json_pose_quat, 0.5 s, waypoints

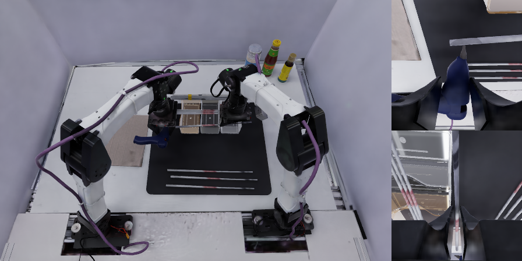R 332 -127 116, -1 0 -100, -100 -1 1, 6. L 294 87 142, 8 0 -100, -7 -100 -1, 37. Camera -98 -26 857, 48 0 -88, -4 -100 -2
{"right": {"position": [0.332, -0.127, 0.116], "rotation": [0.003, 0.711, -0.703, -0.003], "gripper": 0.006}, "left": {"position": [0.294, 0.087, 0.142], "rotation": [0.003, -0.998, 0.038, -0.041], "gripper": 0.037}}

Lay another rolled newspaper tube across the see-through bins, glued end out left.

{"right": {"gripper": 0.003}, "left": {"position": [0.291, 0.089, 0.127], "rotation": [0.009, -0.999, 0.038, -0.030], "gripper": 0.000}}
